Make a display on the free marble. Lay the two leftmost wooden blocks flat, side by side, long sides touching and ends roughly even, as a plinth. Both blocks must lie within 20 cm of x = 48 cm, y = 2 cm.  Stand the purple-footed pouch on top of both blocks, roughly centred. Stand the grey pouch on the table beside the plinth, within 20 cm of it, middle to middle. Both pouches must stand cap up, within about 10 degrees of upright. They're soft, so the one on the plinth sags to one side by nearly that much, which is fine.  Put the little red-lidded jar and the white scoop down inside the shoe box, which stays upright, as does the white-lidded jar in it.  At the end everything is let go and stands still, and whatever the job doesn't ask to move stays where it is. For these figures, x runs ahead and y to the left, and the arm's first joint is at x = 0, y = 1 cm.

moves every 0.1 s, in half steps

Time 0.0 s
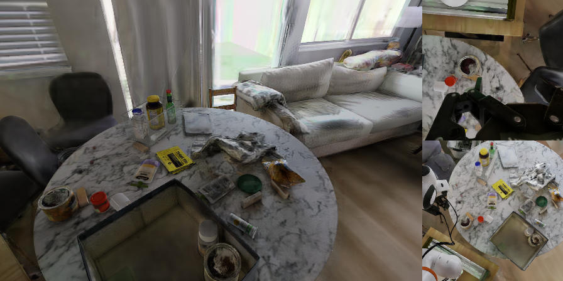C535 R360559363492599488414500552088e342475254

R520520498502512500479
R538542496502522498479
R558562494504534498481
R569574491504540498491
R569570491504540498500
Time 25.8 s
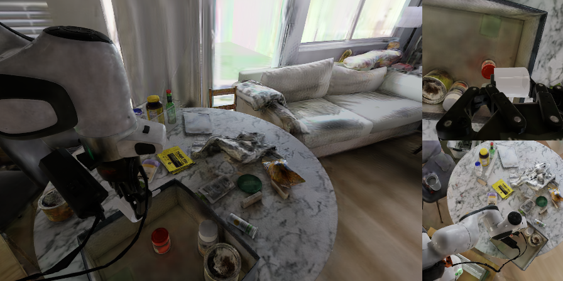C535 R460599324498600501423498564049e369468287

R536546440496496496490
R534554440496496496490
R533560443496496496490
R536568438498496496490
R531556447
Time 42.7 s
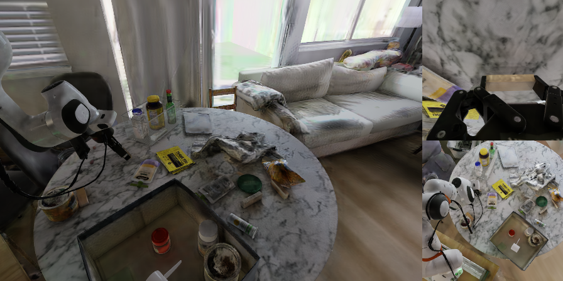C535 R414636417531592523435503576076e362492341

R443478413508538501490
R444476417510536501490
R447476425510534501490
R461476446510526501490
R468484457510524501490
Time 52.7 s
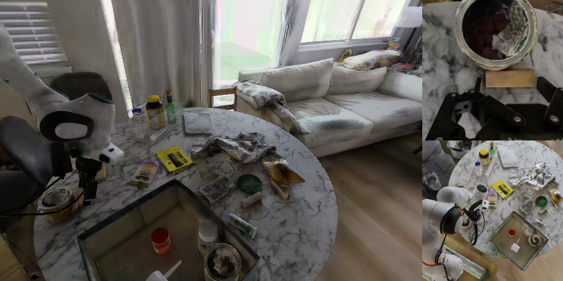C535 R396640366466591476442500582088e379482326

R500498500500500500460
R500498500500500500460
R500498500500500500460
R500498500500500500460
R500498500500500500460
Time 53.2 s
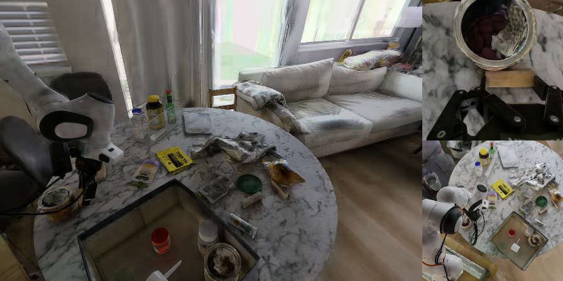C535 R396640366466591476442500582076e378482326

R500498498500500500460
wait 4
R514468521500504500490
R528438541500508500490
R535430567500514500490
R536432581498518500490
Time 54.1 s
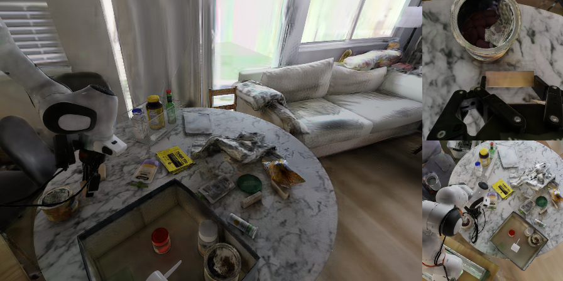C535 R399634372466592480445498583076e378481324

R535444587494520501490
R524466566492516501490
R527482568492516501490
R529494574490518503490
R534502585490520503490
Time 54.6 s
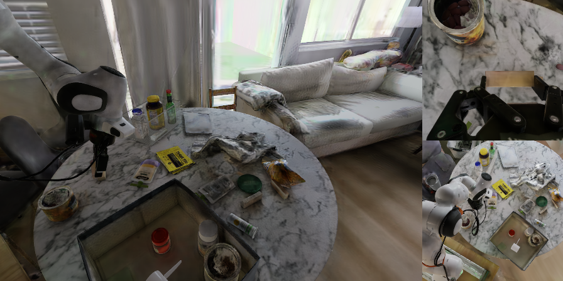C535 R404625386465592484453497588076e378481325

R529508572490516503490
R529522570490516503490
R529534568490516503490
R521554550490512503490
R513570533490508505490
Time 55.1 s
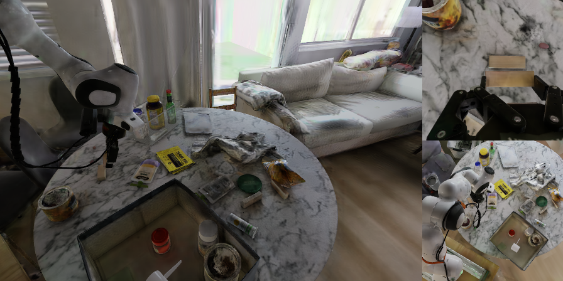C535 R408628397464592486460498591076e381487332

R508564515490506505490
R503562508492504505490
R501556508494504503490
R501552510
R501542510
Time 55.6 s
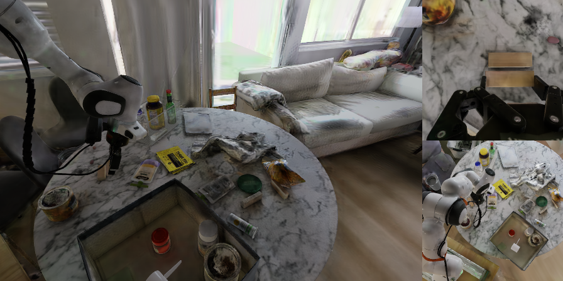C535 R408636397463591484461500592076e382492337

R497534508
R492524505
R488520503
R486516501
R484516498
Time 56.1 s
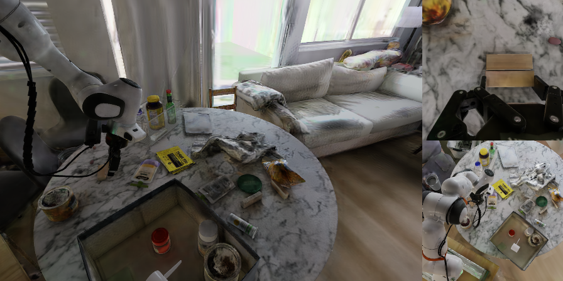C535 R406638397462591484461500592076e382493338

R481516494
R483514494
R487512495
R492510497
R494508499
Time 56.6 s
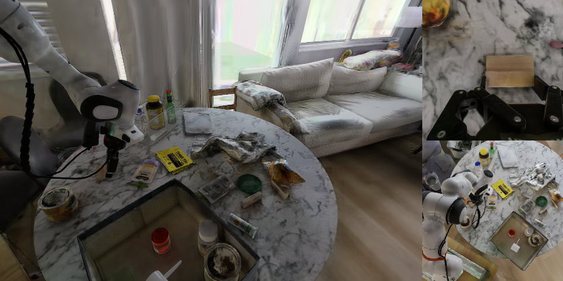C535 R404639397462591484461500592076e382493338

R494506499
R494506499
R496504500
hold
hold
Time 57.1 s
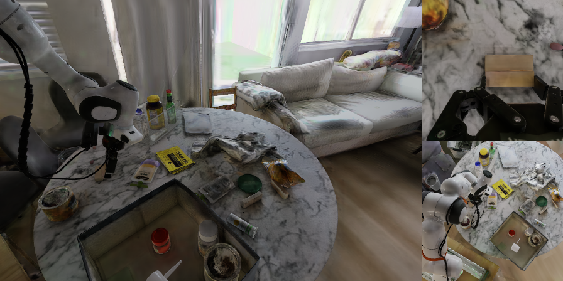C535 R403639397462591484462500592076e382493338

R504502500
R504502500
R504502500
hold
hold
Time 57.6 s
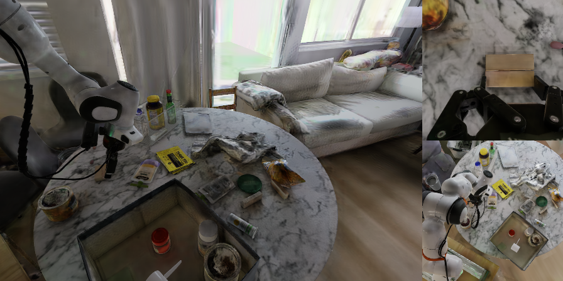C535 R403639396462591484462500593076e382493338

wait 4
R500502500
R496504498
R496504498
R498504498
hold
hold
R500500498500500500514
R500500498500500500513
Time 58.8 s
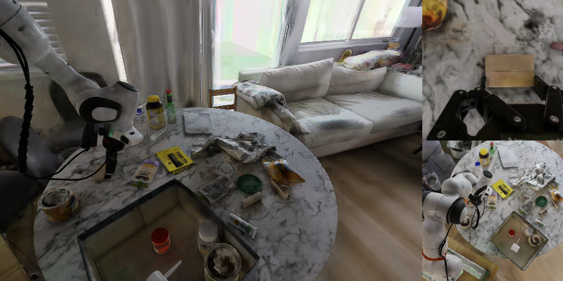C535 R403640396462591484462500593078e382493338

R500500498500500500513
R500500498500500500508
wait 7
R518476500502494498500
R534456503504490496500
R548448497507476487500
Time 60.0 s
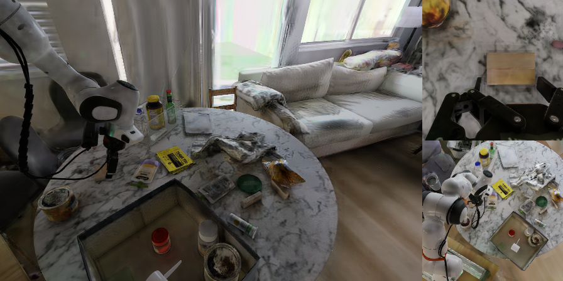C535 R405639396464592484460501592089e382492337

R556446493508466483500
R555452487512456481500
R550460481514452481500
R548468473516450480500
R547468471516450480500
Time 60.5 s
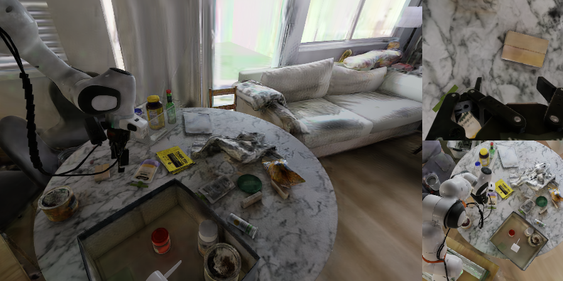C535 R416632396479597484439500579089e381488333

R547468469518450480500
R547466469518450480500
R545464469518450482500
R545464469521448484500
R545464471521448486500
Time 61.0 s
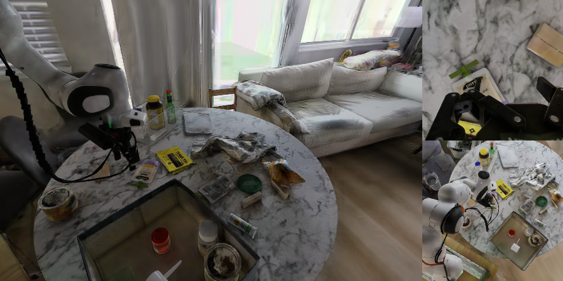C535 R426629393495600493419500558089e380483327

R549464469523448486500
R551466469523450488500
R547466469521452490500
R532472477518462494500
R523474484516468496500
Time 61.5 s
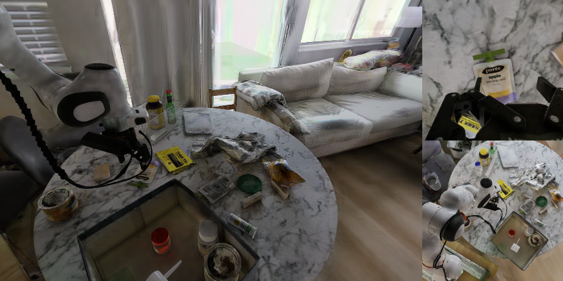C535 R435625388503600505406501535089e381480320

R517476488516472498500
R515478492514476499500
R515480492512478499500
R511482493510482499500
R509482493510482499500
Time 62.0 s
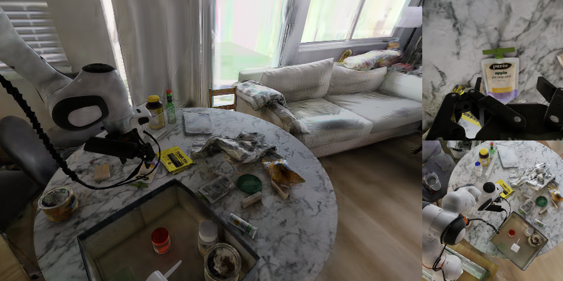C535 R439623387503599512403500523089e382478317

R509482493512482499500
R512482495512482499500
R508484495508486499500
R504486496506490499500
R500488498504494500500
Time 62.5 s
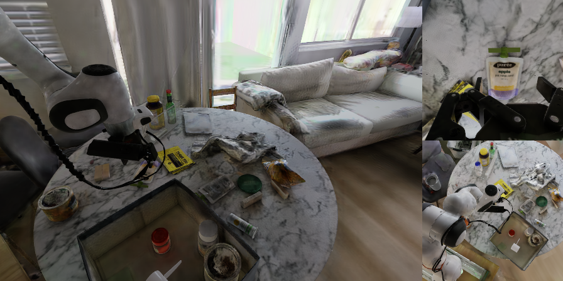C535 R441622386503599516401500516089e383478316

R496488500
R496488500
R498488500
R498490500
R500492498
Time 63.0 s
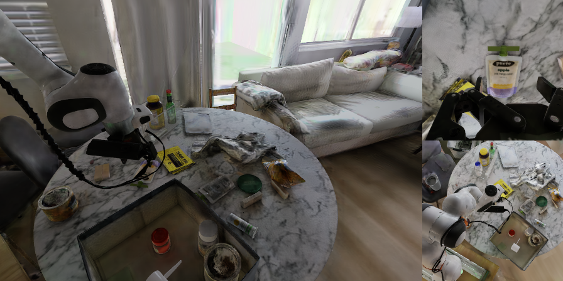C535 R440621386503598517401500514089e383477315

hold
hold
hold
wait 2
R500512500508500499500
R500520498516500498500
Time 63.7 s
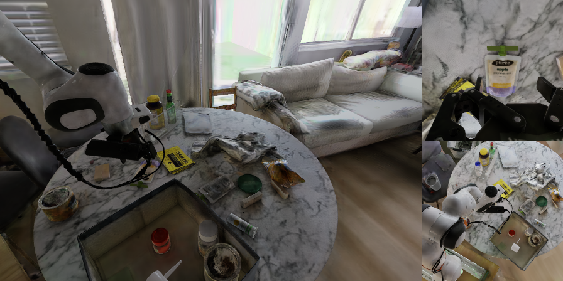C535 R440621386502598520401500514089e383477314

R502528496520498498500
R505532493522498496500
R508534497514498495500
R510536501508498495500
R509536507
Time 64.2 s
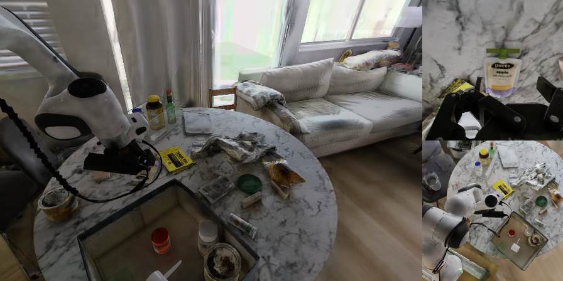C535 R439624385503595530401499513089e386478314

R507534513
R510534517
R512534521
R514536521
R514536523
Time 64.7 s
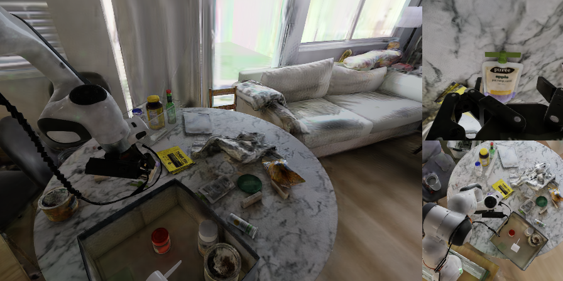C535 R439628385504595530401500513089e388480316

R514536523
R514536523
R512538521
R512538521
R514538521
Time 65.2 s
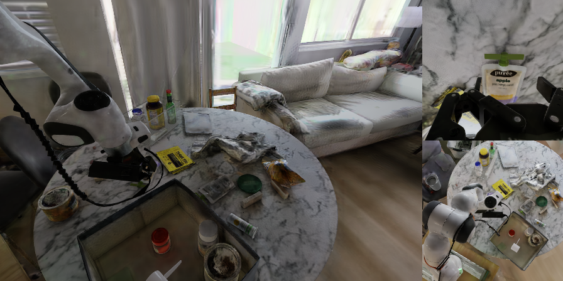C535 R439632386504595530401500513089e392483319

R514538521
R514530519
R512530519
R512530519
R512528519
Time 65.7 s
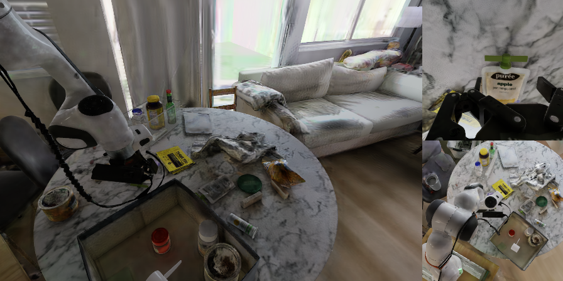C535 R439636388504595530401500512089e394485321

R512530519
R512532519
R512530517
R511526515
R511520513
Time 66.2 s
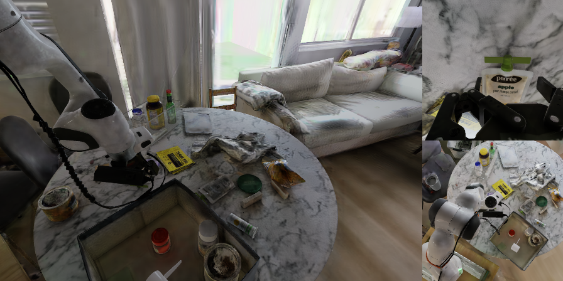C535 R440638389504595530401500512089e397487322

R511516513
R509514513
R507512511
R505510508
R502506504
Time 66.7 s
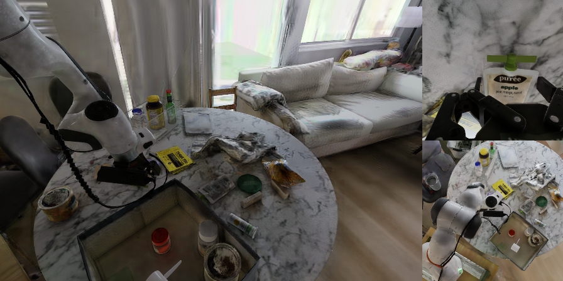C535 R441640390504595530401500513089e398489323

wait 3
R500496498
R498498498
R498498498
R498498498
R498496498
R498496498
R498498498
R498498498500500500460
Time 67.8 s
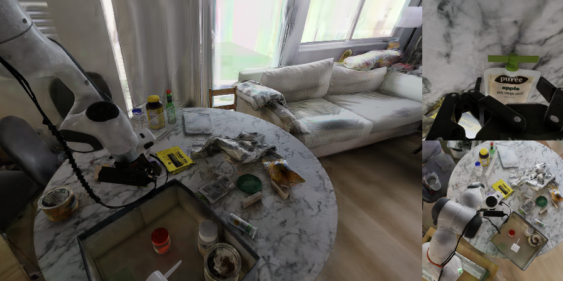C535 R441641390504595530401500513089e399489324

R498498498500500500460
R498498498500500500460
R500498498500500500460
R500498496500500500460
R498500496500500500460
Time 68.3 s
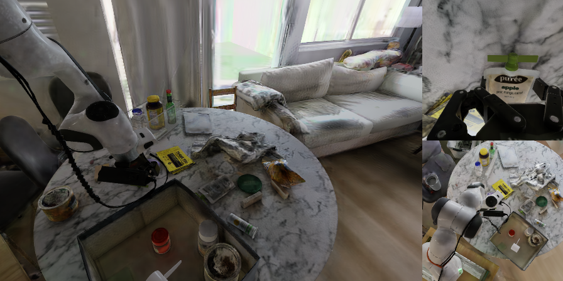C535 R441640391504595531401500513075e398489324

R498500496500500500460
R498500496
hold
hold
hold
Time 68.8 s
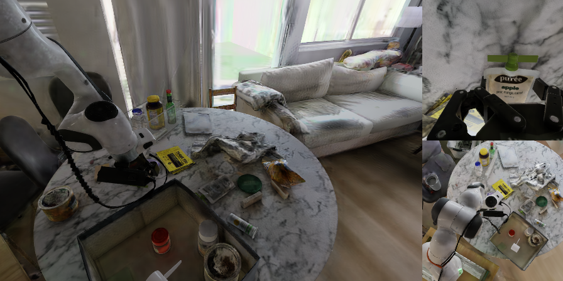C535 R441640390504595531401500513075e398489324

R494478501494506503490
R488454501490512503490
R478446504478524506490
R463440510473532509490
R453446509467540511490
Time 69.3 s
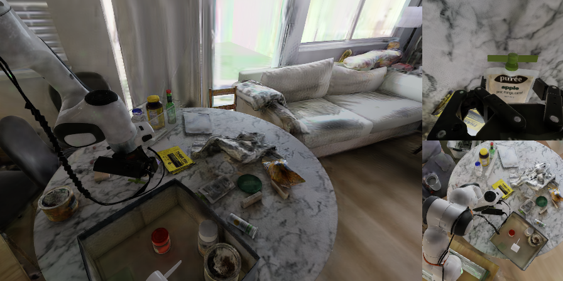C535 R439635390505598521403500522075e388485326

R450452505463544512490
R456460502461546514490
R466464501461546514490
R478466504461544516490
R485466508459542516490
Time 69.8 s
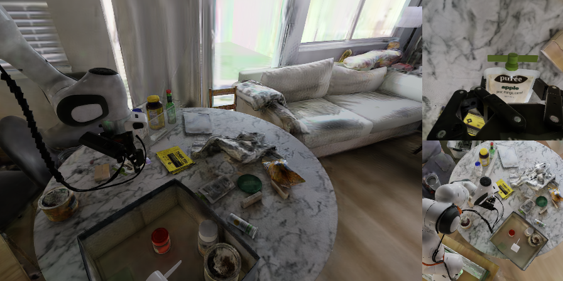C535 R429629390495600499412496547075e376483328

R489468511460540518490
R491472513459540516490
R493478515458538518490
R495482515458538518490
R494484519458538520490
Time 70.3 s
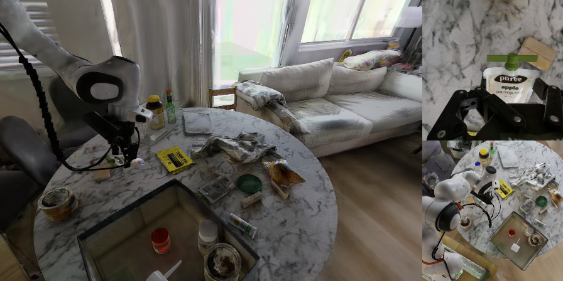C535 R422623391477595481426495567075e377485331

R494486521460540522490
R492486521462540526490
R492486521464540528490
R490486521467540529490
R486484523467538529490
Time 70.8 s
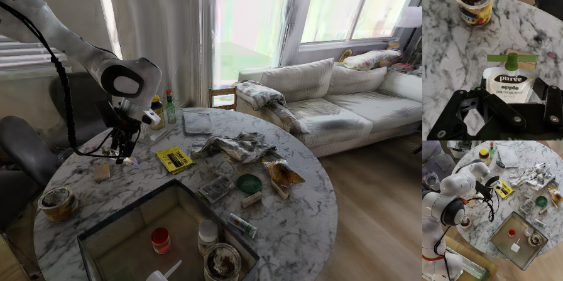C535 R417619392455585474442495581075e381492338

R484484524469538531490
R482484524469538533490
R480486520471538535490
R479486516471538535490
R477486514471536537490
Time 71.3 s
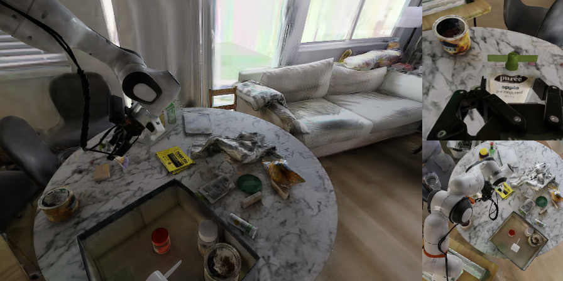C535 R411615395429567478466494594075e389500342

R473486511474534539490
R467484507476530543490
R460486504476526546490
R458488500479524548490
R458492498479522548490
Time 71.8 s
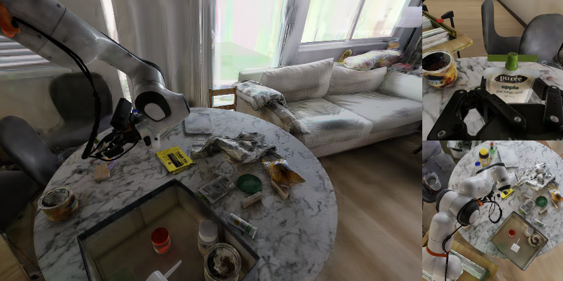C535 R403611396410541490486493599075e397506342

R474498499481516534490
R480504496481514532490
R482506496483512532490
R484514498484508524490
R489522495485504515490
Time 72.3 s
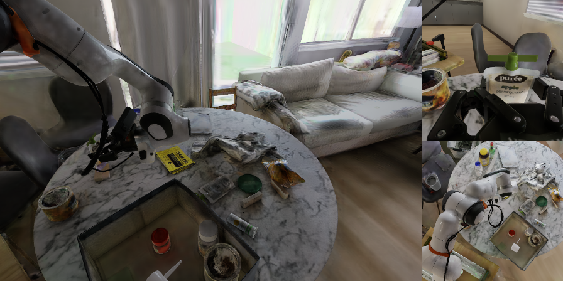C535 R398611396403523498497494600075e402512342

R491524495485500508490
R494522497486498505490
R494520497488496503490
R496522496488496501490
R500522496488498501490
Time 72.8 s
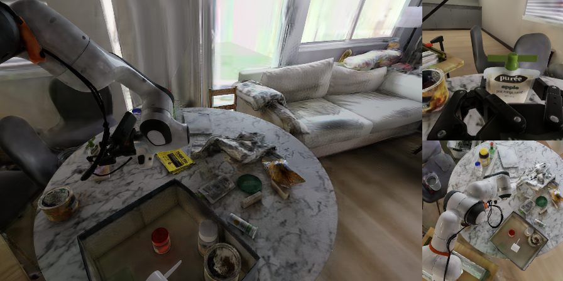C535 R396614395402521498497495600075e403514343

R502520498488498501490
R504518498490498499490
R504516498490498499490
R504514498490496499490
R504514498490496499490
R504512498490496499490
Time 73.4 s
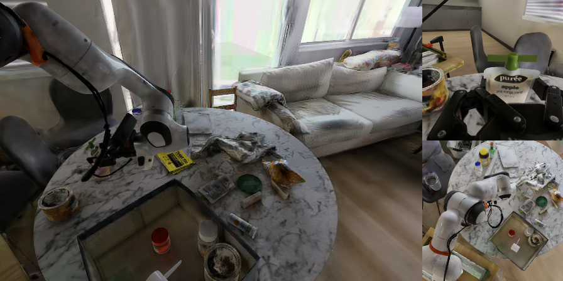C535 R396615395402520498498497600075e403515344

R504510498492496499490
R502504496494496501490
R502500496
R499498494
R499498494
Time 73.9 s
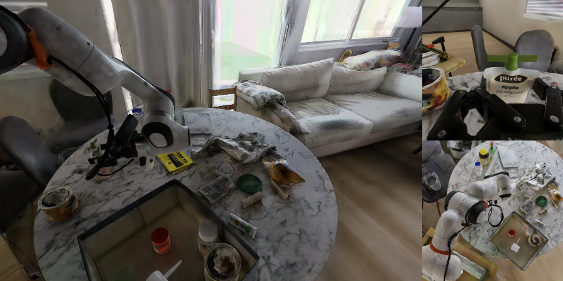C535 R397617396402520497496500600075e404517344

R499498494
R500498496
hold
hold
hold
R500498500500502500514
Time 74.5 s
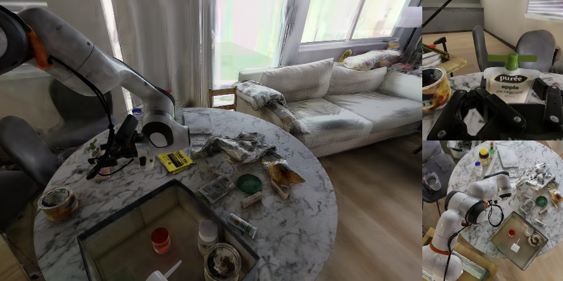C535 R397617395402520496496500600075e404517344

R500498500500502500514
R500498500500502500514
R500498500500502498509
hold
hold
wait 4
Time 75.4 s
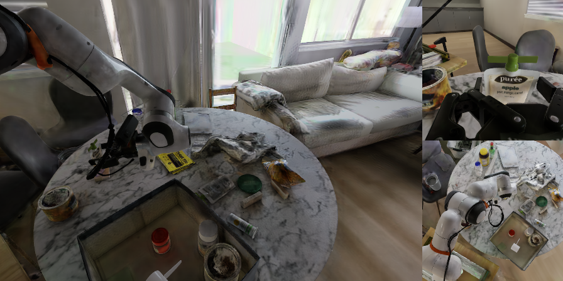C535 R397616395402520496496500600089e404517344

hold
R526494501
R557490505
R567490506
R584484500500496496500
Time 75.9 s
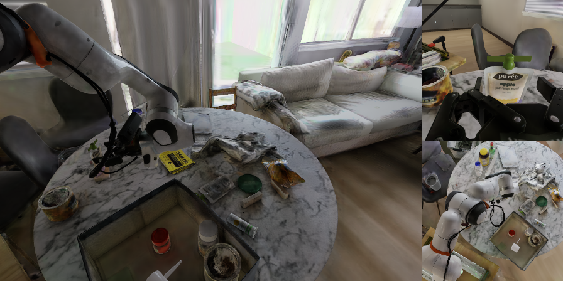C535 R403614396403523498498500600089e405516343

R596484493499492494500
R595490489499490492500
R599492482500486484500
R598494474500482476500
R586496474500480476500
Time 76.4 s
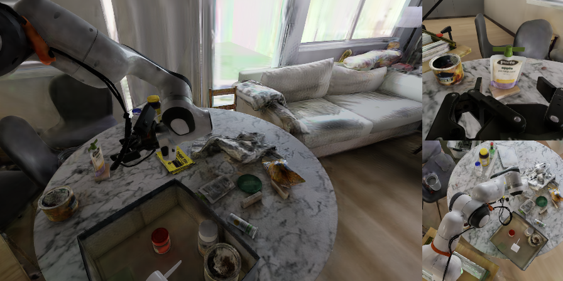C535 R419610393406534495495500600089e409517341

R586492472503478472500
R587490469505478469500
R580490472505480471500
R586492474507480469500
R588494473509478465500
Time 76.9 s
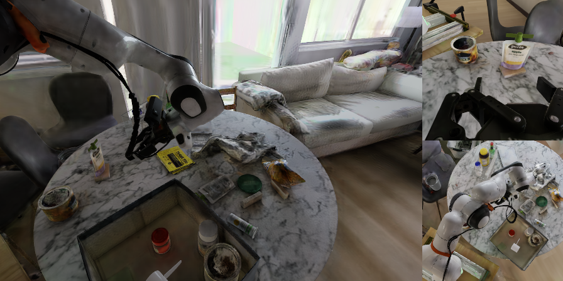C535 R434607388415550487486502599089e409514339

R580498476509478469500
R582498476511478465500
R586498478512476459500
R588500477514474454500
R580500478515474452500
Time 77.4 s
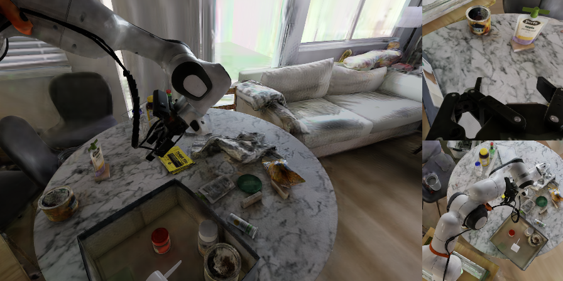C535 R451606384432571483476501597089e406509337

R572500479515474452500
R568502477518474454500
R564504476518474454500
R564506474518474456500
R562510474520474456500
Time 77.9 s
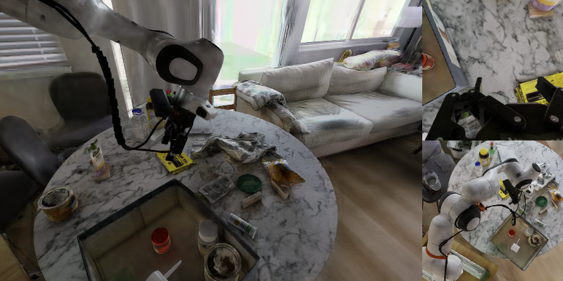C535 R467605382459590485466501594089e399499334

R560512474520474456500
R563520470520472458500
R569526467518470460500
R551522471513474471500
R555530471513474473500
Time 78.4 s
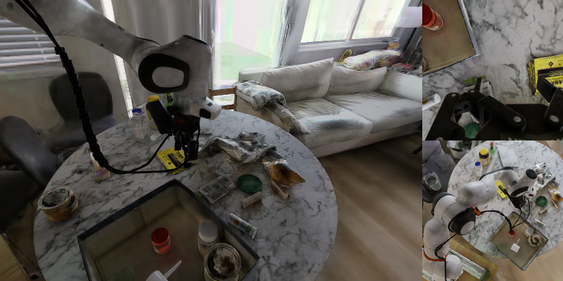C535 R480609377485599493456500590089e394492330

R562536472515472472500
R558534476514474475500
R556536476514476477500
R553534483516478480500
R549532489516478482500
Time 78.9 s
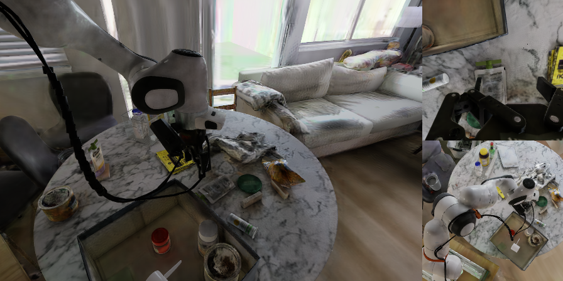C535 R491615372502600500447501585089e395491329

R544530494515480485500
R532522499511482489500
R526520503509484491500
R525520506507486491500
R523520506507486493500
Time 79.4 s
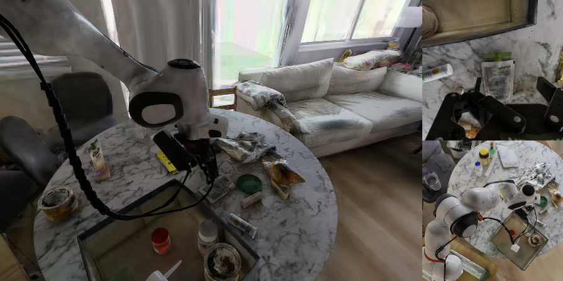C535 R496618370509599506442501582089e397491327

R522520504507486493500e523510492
R524522504507486493500
R524522504507488493500
R524520504507488493500
R519516506506488495500
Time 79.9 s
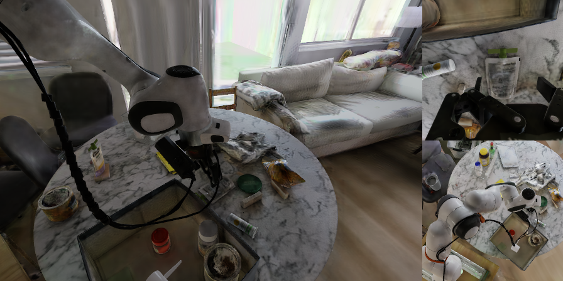C535 R499619369513599509440500580089e399491326

R513514509504490498500
R509514509502490498500
R509512511502492498500
R509512509502492500500
R509512509502492500500
